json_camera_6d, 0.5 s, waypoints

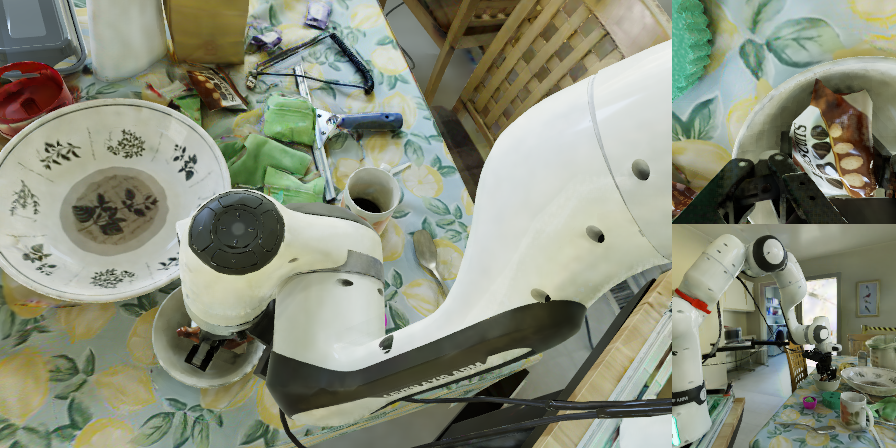R -155 139 674, -26 39 88, -38 80 -47, 49. Camera 720, 17 -45 -88
{"arm": {"position": [-0.155, 0.139, 0.674], "rotation": [0.885, 0.462, 0.059, -0.383, 0.795, -0.470], "gripper": 0.049}}

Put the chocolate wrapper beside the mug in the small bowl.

{"arm": {"position": [-0.159, 0.138, 0.672], "rotation": [0.881, 0.470, 0.063, -0.389, 0.792, -0.471], "gripper": 0.025}}
